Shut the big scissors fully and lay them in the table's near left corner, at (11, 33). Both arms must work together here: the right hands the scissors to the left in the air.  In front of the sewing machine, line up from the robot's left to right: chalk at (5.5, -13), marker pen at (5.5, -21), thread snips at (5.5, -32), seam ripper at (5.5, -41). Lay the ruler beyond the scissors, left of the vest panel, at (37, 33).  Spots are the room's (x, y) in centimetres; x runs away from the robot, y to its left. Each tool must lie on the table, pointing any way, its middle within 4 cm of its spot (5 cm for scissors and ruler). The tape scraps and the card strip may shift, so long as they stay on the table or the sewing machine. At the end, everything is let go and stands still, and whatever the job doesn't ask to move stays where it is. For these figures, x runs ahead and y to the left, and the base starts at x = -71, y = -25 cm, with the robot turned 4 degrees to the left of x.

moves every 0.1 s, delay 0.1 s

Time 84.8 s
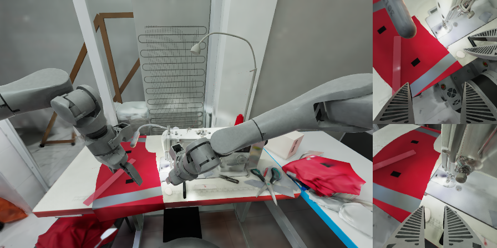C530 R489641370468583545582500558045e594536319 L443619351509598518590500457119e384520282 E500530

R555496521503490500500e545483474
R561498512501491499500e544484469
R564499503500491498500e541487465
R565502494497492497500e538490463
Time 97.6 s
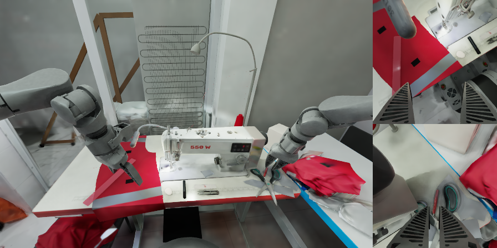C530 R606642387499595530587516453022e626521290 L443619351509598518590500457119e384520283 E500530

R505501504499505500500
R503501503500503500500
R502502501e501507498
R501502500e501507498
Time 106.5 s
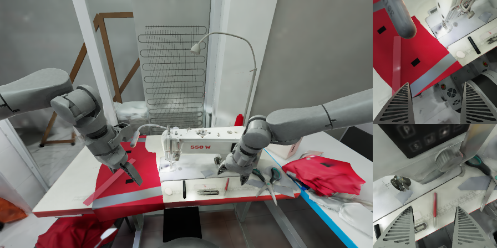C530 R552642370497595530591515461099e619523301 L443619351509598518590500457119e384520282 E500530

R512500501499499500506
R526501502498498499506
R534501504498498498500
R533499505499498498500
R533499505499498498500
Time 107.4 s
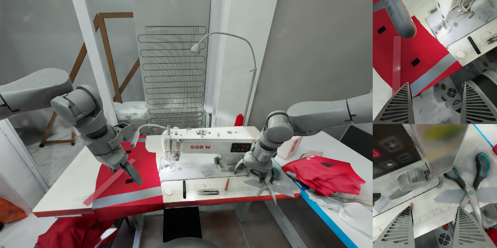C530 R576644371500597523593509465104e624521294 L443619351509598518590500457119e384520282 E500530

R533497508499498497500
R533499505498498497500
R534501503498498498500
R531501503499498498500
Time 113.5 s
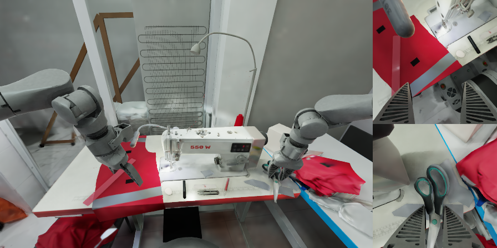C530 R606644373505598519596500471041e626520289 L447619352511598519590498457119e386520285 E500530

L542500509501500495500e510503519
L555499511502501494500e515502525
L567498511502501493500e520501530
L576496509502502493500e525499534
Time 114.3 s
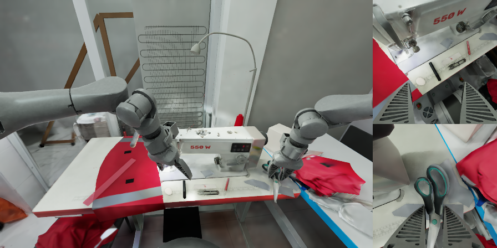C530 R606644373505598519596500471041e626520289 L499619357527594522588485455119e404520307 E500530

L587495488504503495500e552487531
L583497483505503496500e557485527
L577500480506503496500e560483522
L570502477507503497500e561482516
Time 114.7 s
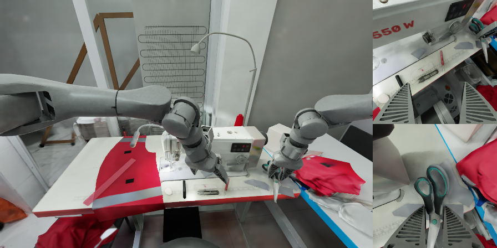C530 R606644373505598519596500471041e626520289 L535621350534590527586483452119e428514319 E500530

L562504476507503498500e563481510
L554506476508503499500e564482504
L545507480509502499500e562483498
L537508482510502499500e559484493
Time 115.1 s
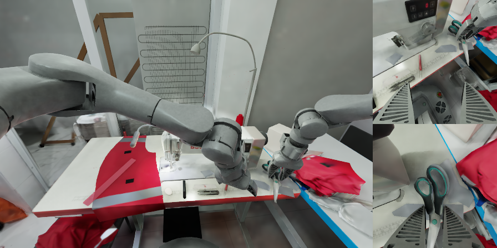C530 R606644373505598519596500471041e626520289 L553625342535587534585486449119e449509322 E500530

L530508485511503499500e556485489
L524508487511504499500e552487485
L519506491510503499500e547490483
L515504494510503499500e541493483
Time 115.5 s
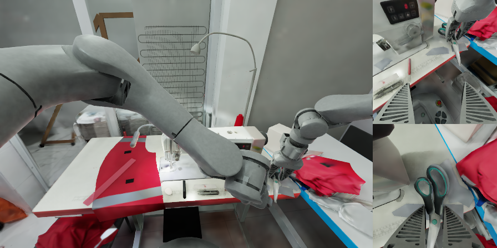C530 R606644373505598519596500471041e626520289 L562629338536582545583494445119e470504318 E500530

L511504496509503499500e535495483
L509502497508503499500e530496484
L507500499507502499500e523497486
L505499499505502499500e517498489
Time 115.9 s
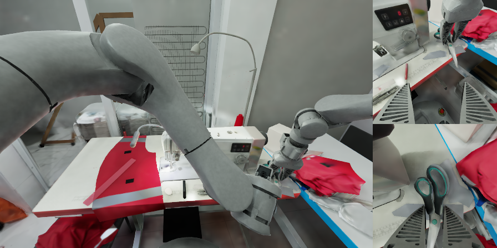C530 R606644373505598519596500471041e626520289 L564631337538576553582499443119e482502313 E500530

L503499500503502500500e510499494
Le504500497
hold
hold
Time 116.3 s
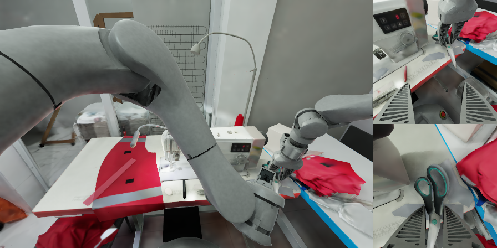C530 R606644373505598519596500471041e626520289 L565631337538575554581501441119e485502311 E500530

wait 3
R488499494499502500490 L501500500500500500460
R476498487499503500490 L500500500500500500460
R470497486500503500490 L500500500500500500466
R471497485500504501490 L500500499500500500489
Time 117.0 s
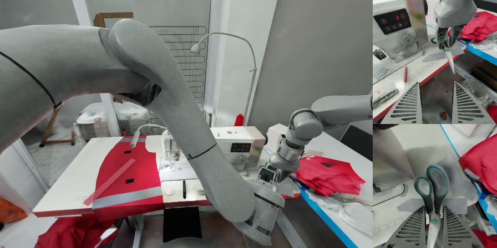C530 R599643368506598517595500468041e626520289 L565631337538575554581501441069e485502311 E500530

R471498485500504501490
R472498485499503500490e499492502
R471498484499503500490e497490505 Le505497496
R471496486500503500490 Le505497496
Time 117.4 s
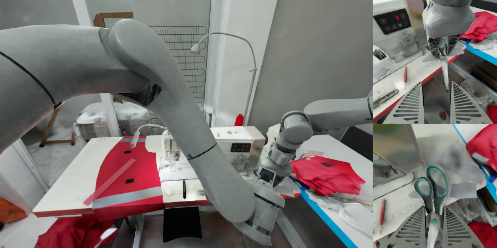C530 R587642361507599516593500463041e627518288 L566631337539574554581501441064e485502311 E500530

R471496486500503501490
R471497485500503501490 L498501500
R475491487500503500490
R481488487e496486505
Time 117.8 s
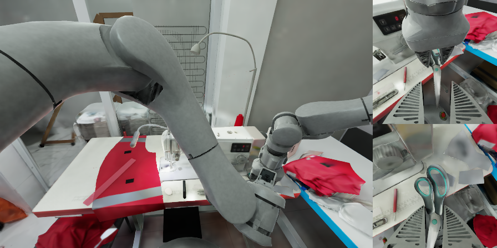C530 R576640354507599515591500459041e626516290 L565631337539575554581501441064e486501310 E500530

R487489492500502500490e496485504
R494486499
R498486499
R500487498
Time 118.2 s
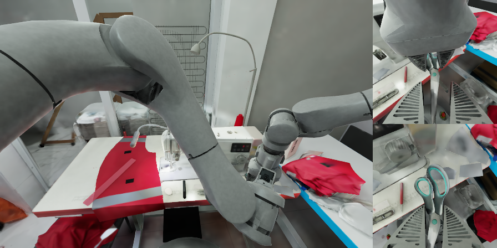C530 R573635352507599515590500457041e625512290 L565631337539575554581501441064e486501310 E500530

R500490498
R499492498
R499494497
R500495497e499492499
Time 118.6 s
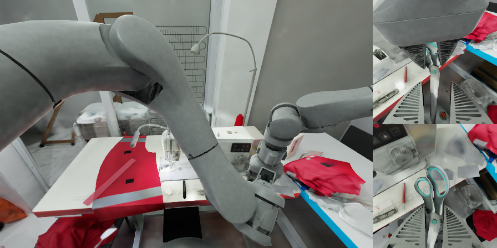C530 R573632351507599515590500457041e626511289 L565631337539575554581501441064e486501310 E500530

R500497498e499492500
R499495502
R499495500
R499495500
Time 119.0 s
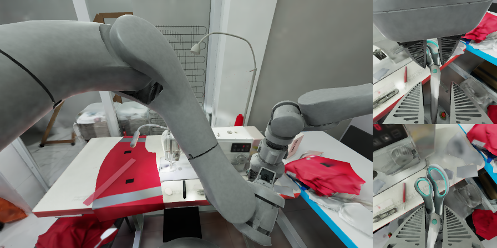C530 R573630351507599515590500457041e625509288 L565631337539575554581501441064e486501310 E500530

R499497499
hold
hold
hold
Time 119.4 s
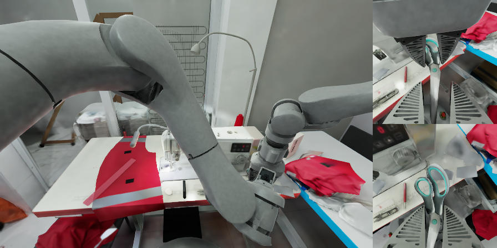C530 R573629351507599515590500457041e625509288 L565631337539575554581501441064e486501310 E500530

hold
L500500500500500500460
L500500500500500500460
L500500500500500500468
L502500499500500499491
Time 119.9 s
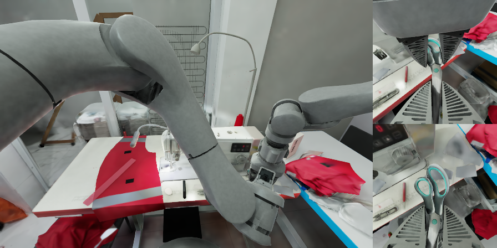C530 R573629350508599515590499457041e625509288 L565631338538575555581501442021e486501310 E500530

L502500499500500499491
L502500499500500500492
hold
hold
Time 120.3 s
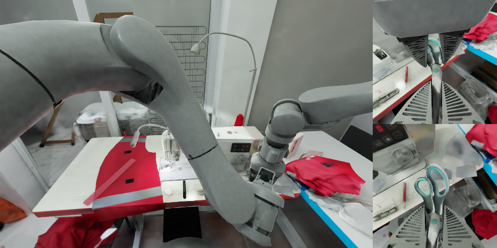C530 R573629350507599515590500457041e625509288 L565631338538575555581501442021e486501310 E500530

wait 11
R500500500500500500530
R500500500500500500530
R501500500500500500520
hold
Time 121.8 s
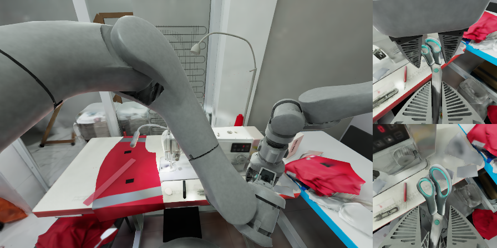C530 R573629351507599515590500457069e626509288 L565631337538575554581501442021e486501310 E500530

hold
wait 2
R505479505
R510457511500498500500
R521452523501493500500
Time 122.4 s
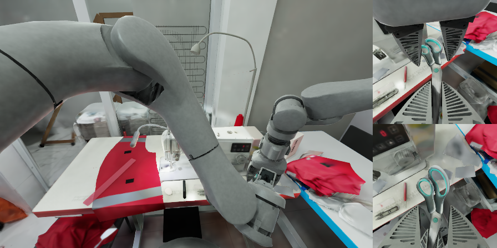C530 R575622351507599514591499458069e626507286 L565631337538575555581501442021e486501310 E500530

R530457529501489500500e500482491
R521476518501494500500e499486496
R507490507
hold
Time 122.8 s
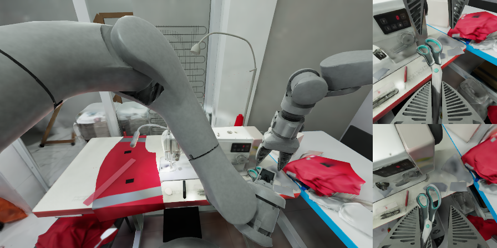C530 R582611359506599516594500467069e626502283 L565631337538575555581501442021e486501310 E500530

hold
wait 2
L494501500e498499501
L477506501498497501490e494497503
L455510501497494501490e489493505
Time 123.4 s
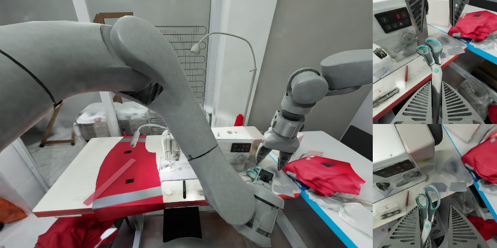C530 R582611359505599516594500467069e626502283 L562632337537576554582501443021e485500310 E500530

L434511502495490502490e484490506
L417510500494487503490e480486507
L405504500495485503490e477485506
L398498496495483502490e474484506
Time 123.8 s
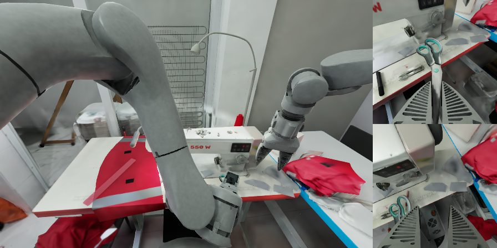C530 R582611359505599516594500467069e626502283 L528638336524581553590501457021e478496313 E500530

L398491492496481502490e473483505
L403485488497481503490e473484503
L413481485497482502490e474484502
L428480485498484502490e477486500
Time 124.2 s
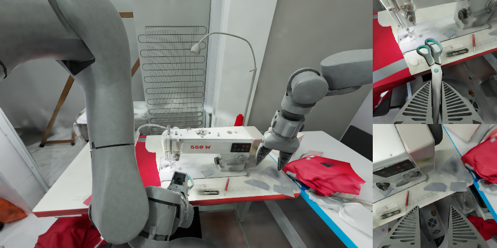C530 R582611359505599516594500467069e626502283 L488634329507585552598503483021e468491314 E500530

L447481488500488501490e483490500
L468487492500493500490e490494500
L488494497500497500490e495496499
L497497501
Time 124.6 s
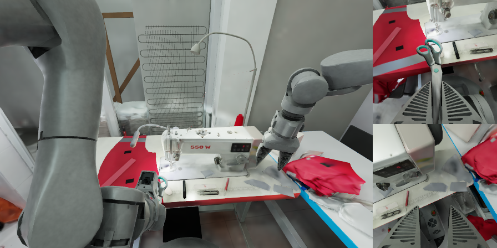C530 R582611359505599516594500467069e626502283 L473629325500586552600504494021e463488314 E500530

L499498501
hold
hold
L500499503e497499500
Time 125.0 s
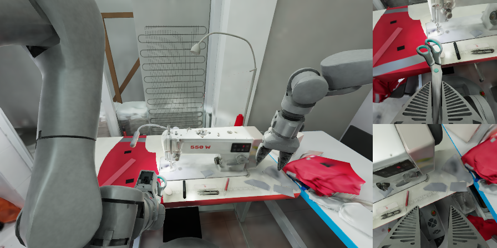C530 R582611359505599516594500467069e626502283 L473629325499585552600504494021e462488314 E500530

L500499511501497499490e489498501
L501499521502495497490e480498503
L500499532503493495490e469497503
L495498542503490494490e459497502
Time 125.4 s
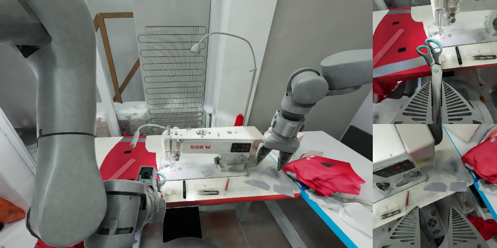C530 R582611359505599516594500467069e626502283 L473629332499584554600501501021e454487314 E500530

L488496551504488494490e451497500
L480494558505487494490e445500497
L467494561505486495490e440504493
L454495561505485496490e436507488
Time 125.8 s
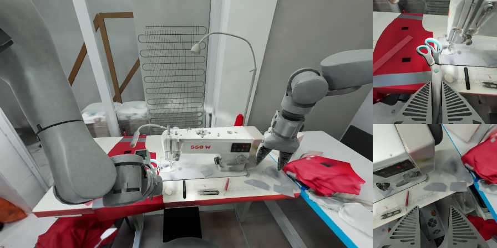C530 R582611359505599516594500467069e626502283 L464627354495581558598493518021e433488312 E500530

L439497557505484497490e435512482
L426500549504483498490e436516477
L416504539503483500490e439519472
L409510526502483501490e444523468
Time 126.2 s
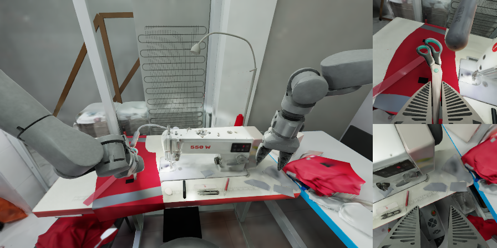C530 R582611359505599516594500467069e626502283 L435627373483578561591489539021e409493303 E500530

L405517510499483501490e449525465
L407522496497484502490e456526463
L413524486497486502490e463527463
L423528476496487502490e470527465
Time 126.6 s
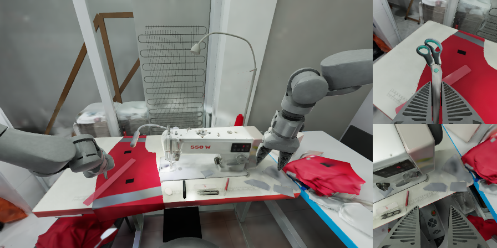C530 R582611359505599516594500467069e626502283 L398636372468579553581493559021e392503289 E500530

L436527473496489502490e477525469
L449526471495491501490e483521475
L463521475495493501490e489515481
L478511487498496501490e494509488
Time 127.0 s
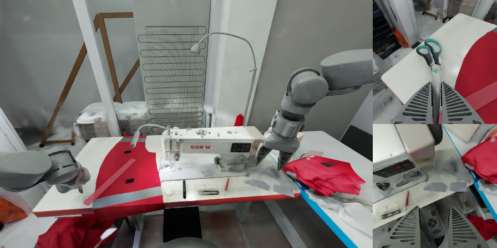C530 R582611359505599516594500467069e626502283 L377646361460581543572499569021e384511279 E500530

L491505494e497504495
L497502497
hold
hold
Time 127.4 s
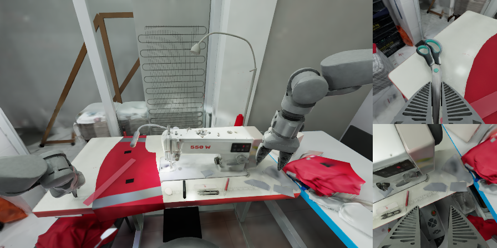C530 R582611359505599516594500467069e626502283 L375647359460581542571499571021e383513277 E500530

hold
L497506499
L496513496500502500490
L496516496
L497515497
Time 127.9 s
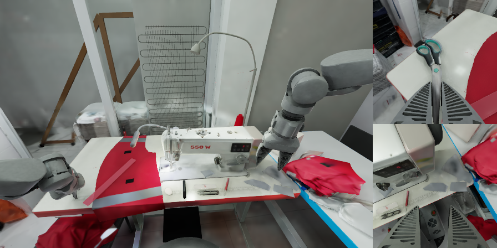C530 R582611359505599516594500467069e626502283 L374651358461581543572499569021e383514278 E500530

L501510501
L503508501
L502505499499499500528
L500504497499499500528
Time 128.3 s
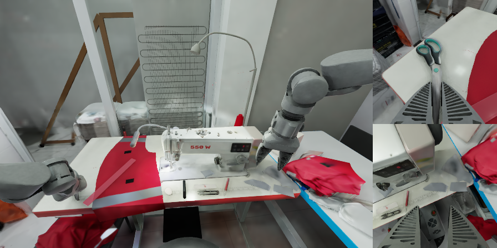C530 R582611359505599516594500467069e626502283 L375653359460581543572499569037e384516281 E500530

L499502499500499500517
L499501499
hold
hold
